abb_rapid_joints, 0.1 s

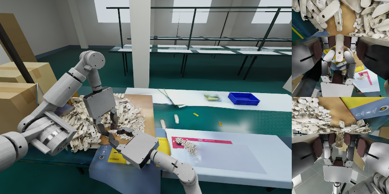R joints 96 -115 -96 -86 44 49 107, 537 191 77, 59 77 -23, -79 61 1, 26. L joints -153 -98 124 -67 -43 123 -104, 556 218 64, -12 -10 -99, 81 -59 -4, 26. Torso joints 172. Base. Camera 57 -1 662, 83 0 -55, 0 -100 0
T_ROB_R: MoveAbsJ [96.1,-114.6,-95.5,-86.0,43.6,48.7,107.1], vmax, fine, tool0;
T_ROB_R: g_MoveTo 26.1;
T_ROB_L: MoveAbsJ [-153.5,-97.7,124.3,-67.1,-43.4,123.1,-104.1], vmax, fine, tool0;
T_ROB_L: g_MoveTo 25.9;
Set_torso [172.4];
Set_base [0.0,0.0,0.0];

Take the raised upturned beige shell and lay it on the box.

T_ROB_R: MoveAbsJ [95.9,-114.5,-95.5,-86.0,43.7,49.0,107.1], vmax, fine, tool0;
T_ROB_R: g_MoveTo 63.3;
T_ROB_L: MoveAbsJ [-153.5,-97.7,124.3,-67.1,-43.3,123.1,-104.1], vmax, fine, tool0;
T_ROB_L: g_MoveTo 25.4;
